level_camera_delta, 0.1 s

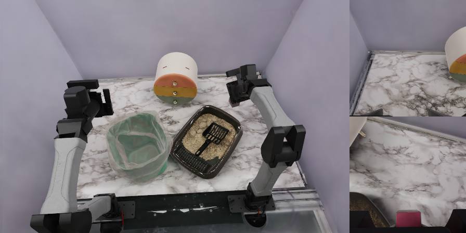R 291 770 578, -9 82 56, 96 -9 27, 35. L -305 632 452, -5 49 87, 100 0 6, 73. Camera 925, -1 84 54, 100 1 0

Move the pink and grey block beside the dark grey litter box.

R527492511509514503487 L500500500
